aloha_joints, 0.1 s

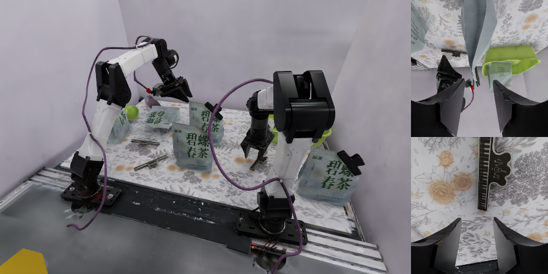R joints 13 87 54 -45 7 35, 263 -246 59, 23 -8 -97, -38 -92 -1, 42. L joints -19 133 144 -91 23 -107, 421 64 213, 3 -42 -91, 100 -4 5, 42. Camera -365 -186 576, 80 17 -57, 20 -98 -1
[-0.324, 2.317, 2.512, -1.596, 0.408, -1.874, 0.44, 0.223, 1.526, 0.950, -0.783, 0.121, 0.612, 0.45]

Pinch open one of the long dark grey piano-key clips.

[-0.324, 2.317, 2.512, -1.596, 0.408, -1.874, 0.44, 0.204, 1.538, 0.893, -0.710, 0.151, 0.615, 0.45]
